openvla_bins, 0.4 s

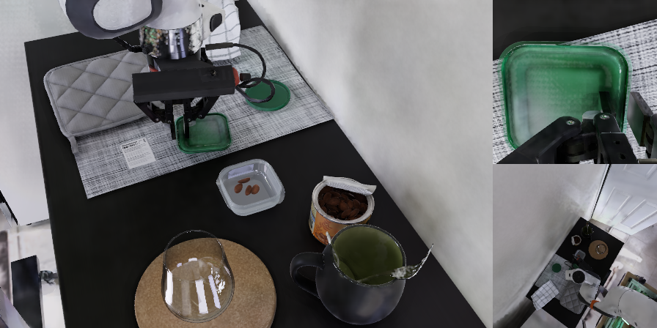R -109 -57 842, -3 68 73, -99 10 -13, 14. Camera 621, 0 -68 -73

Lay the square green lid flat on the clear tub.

169 177 79 128 113 110 1
